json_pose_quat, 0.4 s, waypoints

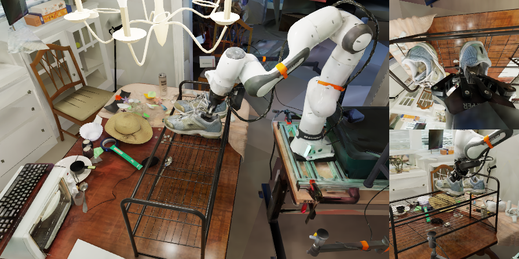R 524 119 423, 25 -18 -95, 28 95 -11, 12. Camera 555 1106 1171, 2 -77 -64, -100 -3 0
{"arm": {"position": [0.524, 0.119, 0.423], "rotation": [0.138, 0.133, 0.979, -0.073], "gripper": 0.012}}

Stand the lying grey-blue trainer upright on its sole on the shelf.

{"arm": {"position": [0.523, 0.121, 0.414], "rotation": [0.138, 0.133, 0.979, -0.075], "gripper": 0.000}}
